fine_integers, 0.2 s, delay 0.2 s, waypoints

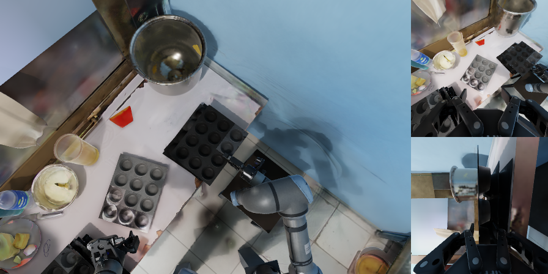R 614 -173 71, 77 64 -1, 0 -1 -100, 50. L 374 291 421, 47 1 -88, 2 -100 0, 88. Camera 419 -29 1478, 22 -5 -98, -22 -97 0
61424,-17256,7079,-14682,6850,-6841,5041,37424,29085,42114,-30417,-260,-7637,8759

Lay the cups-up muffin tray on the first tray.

62589,-16202,6975,-14739,6903,-6804,1055,37424,29086,42117,-30416,-260,-7638,8760
